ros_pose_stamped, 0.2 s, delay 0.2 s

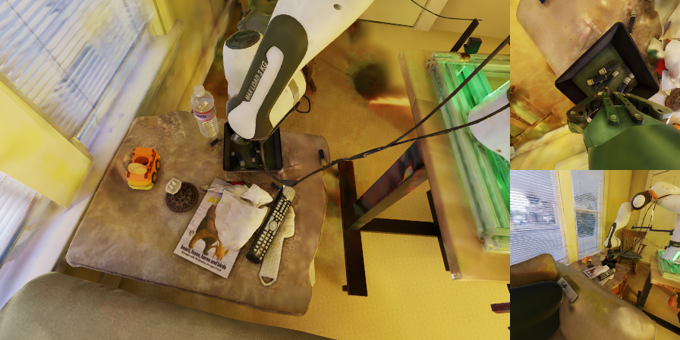R 550 -54 46, -3 2 -100, 55 83 0, 9. Camera 496 383 721, 4 -45 -89, -100 -9 0
pose: {position: {x: 0.5501, y: -0.0542, z: 0.0461}, orientation: {x: -0.287, y: -0.958, z: -0.005, w: 0.015}}
gripper: {position: 0.0092}

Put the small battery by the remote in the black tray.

pose: {position: {x: 0.5669, y: -0.0578, z: 0.0362}, orientation: {x: -0.284, y: -0.959, z: -0.001, w: 0.000}}
gripper: {position: 0.0000}
